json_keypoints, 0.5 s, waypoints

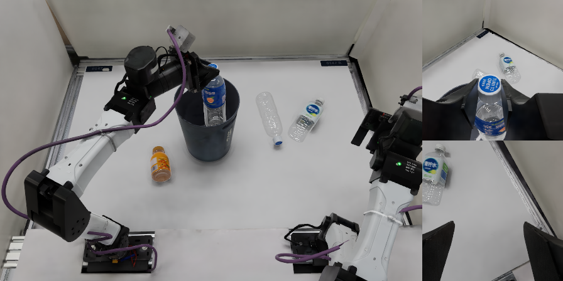R 215 -416 257, 75 -39 -54, -46 -89 0, 86. L 361 21 381, 57 -82 -3, -81 -57 14, 29. Camera -198 19 960, 51 1 -86, -1 -100 -2
{"right": {"points": [125.4, -369.7, 321.8, 239.6, -368.9, 257.3, 190.6, -463.1, 256.8]}, "left": {"points": [292.7, 119.2, 384.2, 341.4, 6.8, 384.4, 381.3, 34.9, 377.2]}}

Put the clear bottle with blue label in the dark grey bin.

{"right": {"points": [125.4, -369.7, 321.9, 239.7, -368.9, 257.4, 190.7, -463.2, 257.0]}, "left": {"points": [339.0, 110.4, 306.3, 337.9, -9.6, 295.7, 357.8, -8.0, 294.8]}}
